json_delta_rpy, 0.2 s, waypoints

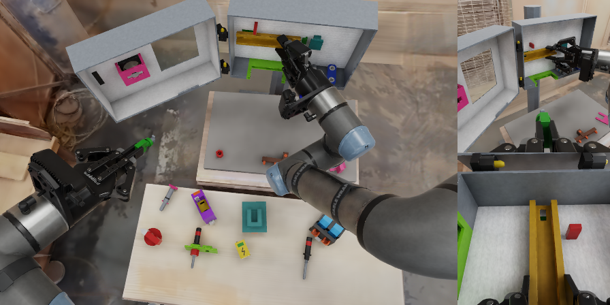R 775 -1 1119, 85 53 1, 0 -1 100, 37. L 449 282 1214, 75 -52 -41, -57 -82 1, 9. Camera 247 80 1769, 35 5 -94, 5 -100 -3

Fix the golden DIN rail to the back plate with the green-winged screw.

{"right": {"position": {"x": 3.1, "y": -1.0, "z": 1.0}, "rotation": {"roll": -0.1, "pitch": -0.1, "yaw": 0.0}, "grip": 0.00}, "left": {"position": {"x": 0.0, "y": -0.1, "z": -0.1}, "grip": 0.00}}
